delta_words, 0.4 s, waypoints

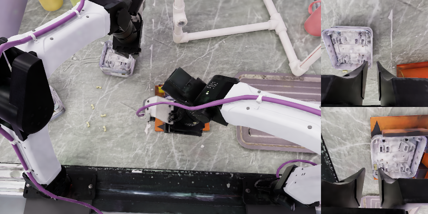R 60 647 171, -31 95 0, 3 1 100, 30. L -105 621 399, 5 93 36, 99 0 -14, 21. Camera 706, -2 94 34, 100 2 0

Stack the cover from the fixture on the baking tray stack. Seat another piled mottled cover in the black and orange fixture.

R left 15 up 9 away 4 tipaway 1 ccw 2 tipleft 3 L left 2 down 1 away 10 tipaway 1 ccw 1 close 1
